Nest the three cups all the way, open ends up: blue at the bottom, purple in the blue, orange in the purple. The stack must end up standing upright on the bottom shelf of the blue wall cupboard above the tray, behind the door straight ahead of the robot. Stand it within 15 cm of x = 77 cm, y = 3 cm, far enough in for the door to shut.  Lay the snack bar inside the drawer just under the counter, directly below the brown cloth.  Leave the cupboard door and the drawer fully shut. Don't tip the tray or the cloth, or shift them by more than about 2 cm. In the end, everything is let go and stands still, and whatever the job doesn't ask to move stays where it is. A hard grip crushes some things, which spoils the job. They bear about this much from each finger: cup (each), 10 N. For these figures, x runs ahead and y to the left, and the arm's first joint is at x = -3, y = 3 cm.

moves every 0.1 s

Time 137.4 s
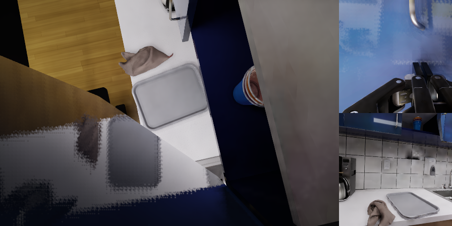C587 R456599257581552527467501595005e321650216

R538509544501495502500
R531509534501496502500
R533509534501496502500
R534509534501496502495
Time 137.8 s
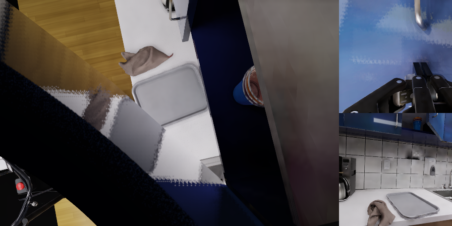C587 R464599267580551530464502593004e326646218

R537508538501496502514
R531509531501497502500
R534509532502496502500e531482499
R537509534502496502493e534482499
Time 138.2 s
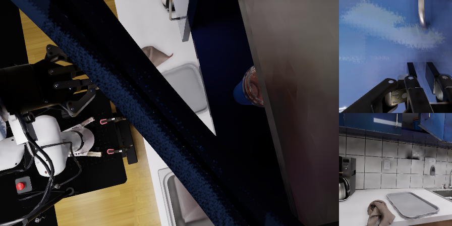C587 R472599275580550533461502592017e332642219

R540509536502495502486
R534509530501496503488
R537510529500497503500
R540509530500497502500
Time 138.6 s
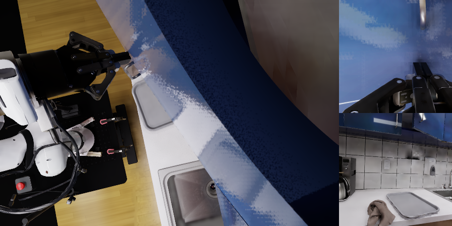C587 R481599282579549536458501591004e340637220

R544509532500496501500
R537509527500496501500
R540510527500496501495
R542510527500495501514
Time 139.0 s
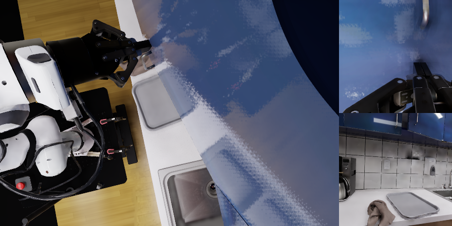C587 R491599288579548539456500590003e349634222

R544509528499495501500
R536510524499495501500
R536510522499495501493
R533510520499495501486
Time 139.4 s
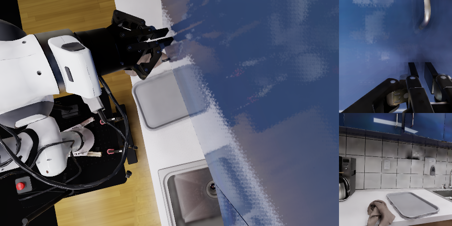C587 R501599293578547541454499589011e358632225

R529510519499495501489
R526510517499495501500
R523510516498496501500
R520511515498496502500
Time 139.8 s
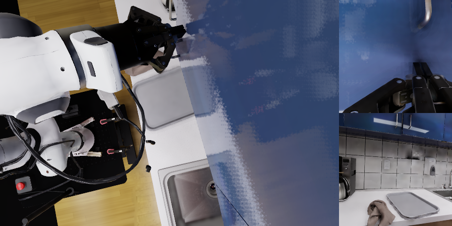C587 R508598295578546542452499588004e364631226

R515511513498496502495
R513511512498497502514
R512512512498497502500
R512513512498497502500
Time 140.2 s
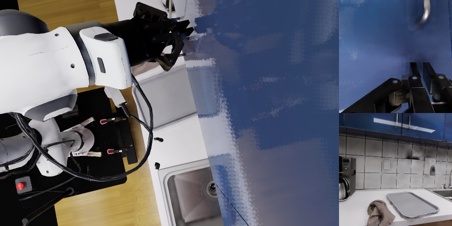C587 R511598297577546543452499588015e367630227

R513514511498497502493
R513514511498497502486
R511514510498497502488
R509514511498497502500
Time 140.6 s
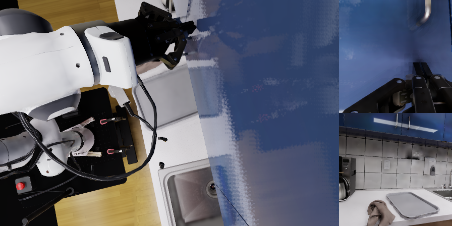C587 R512597297577546543451499587004e369630228

R509515511498497502500
R509515511498497502500
R509515511498497502500
R509515511498497502495
R509515511499497502514
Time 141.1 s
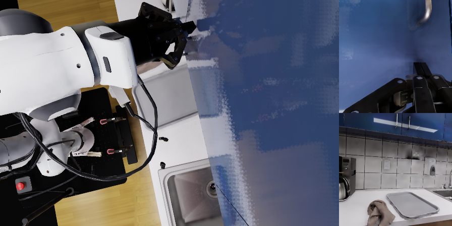C587 R512597297577546544451500587002e369630227

R508514511499498502500
R508514509499498502500
R510514505498499501493
R512514502498499501486
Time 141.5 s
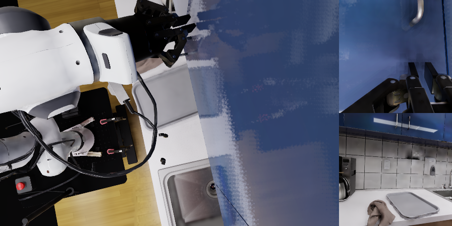C587 R511598299576546545450499586011e369630227

R512514502498499501489
R507513502e508500501
R507512502
R507512502
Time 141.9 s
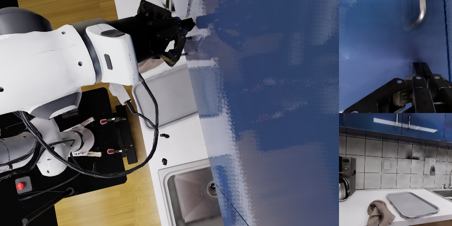C587 R512598298576547545449499586004e369630227

R507512502
R507512502
R507512502
R507512502
R507512502
R507512502
R507512502
R493507498
R480502494
R480502494
R468498492
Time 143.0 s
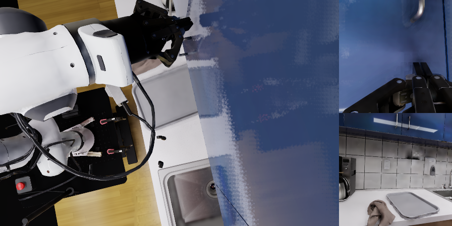C587 R510595297577545545449500586004e367630227

R459498490498499503495
R461503491498499504514
R459497490498500504540
R459491490498500504540
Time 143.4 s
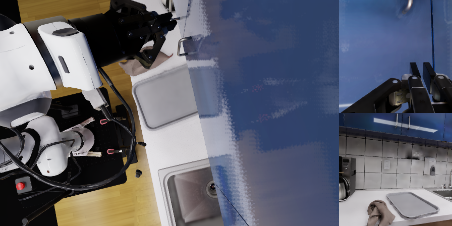C587 R501589295577544546449501586017e362631225

R460483490498500505540
R462474491498501505540
R474483494499501505540
R486495496499502505540
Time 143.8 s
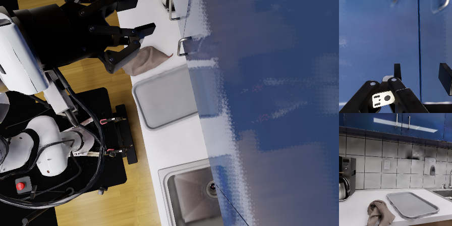C587 R490579293577544547448501585054e360631224

R496508499498502505537
R500514500498502505528
R502514500498502505518
R501514500498502504509
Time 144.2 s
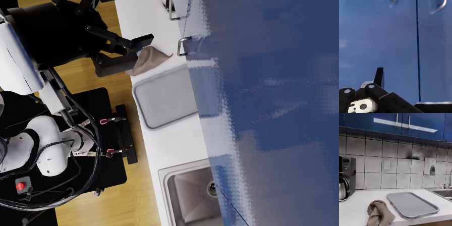C587 R490579293576546547448500585087e360631224

R500510499498502503500
R499506499
R498504500
R498501500
